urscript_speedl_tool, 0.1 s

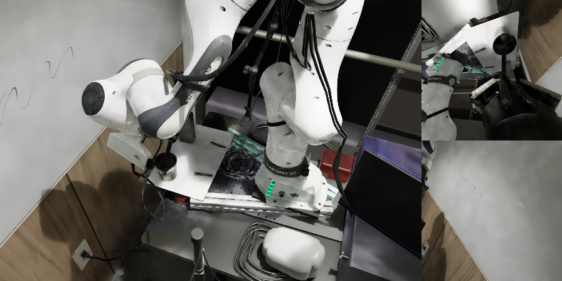R -112 729 690, 36 80 47, -80 1 60, 11. Camera 947, 0 74 67, 100 0 0

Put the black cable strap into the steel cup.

speedl(in_tool([0.067, -0.001, 0.055, 0.00, 0.00, 0.00]), a=5)
rq_move(255)
